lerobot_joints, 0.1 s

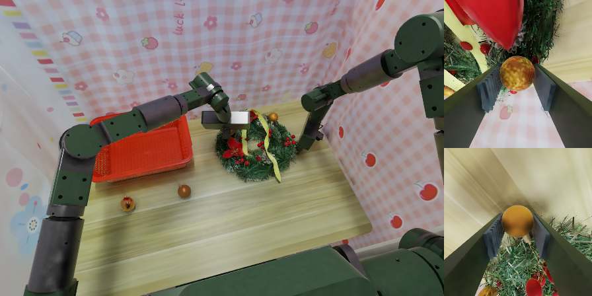R joints 33 93 -81 -95 -11 -28 -34, 461 -377 37, 0 1 -100, -78 63 1, 36. L joints -20 108 34 -55 61 -53 -47, 560 -113 83, 30 -20 -93, 32 94 -10, 38. Camera 64 38 828, 49 -12 -86, -24 -97 0
{"right_j1.pos": 33.3, "right_j2.pos": 93.1, "right_j3.pos": -81.2, "right_j4.pos": -95.1, "right_j5.pos": -11.1, "right_j6.pos": -28.5, "right_j7.pos": -33.9, "right_grip.pos": 42, "left_j1.pos": -20.0, "left_j2.pos": 108.0, "left_j3.pos": 34.1, "left_j4.pos": -54.6, "left_j5.pos": 60.7, "left_j6.pos": -53.5, "left_j7.pos": -47.4, "left_grip.pos": 45}

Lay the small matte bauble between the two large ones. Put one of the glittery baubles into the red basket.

{"right_j1.pos": 35.2, "right_j2.pos": 92.5, "right_j3.pos": -81.0, "right_j4.pos": -95.9, "right_j5.pos": -11.0, "right_j6.pos": -29.9, "right_j7.pos": -34.4, "right_grip.pos": 22, "left_j1.pos": -20.9, "left_j2.pos": 107.7, "left_j3.pos": 33.4, "left_j4.pos": -54.6, "left_j5.pos": 60.3, "left_j6.pos": -54.4, "left_j7.pos": -46.8, "left_grip.pos": 25}
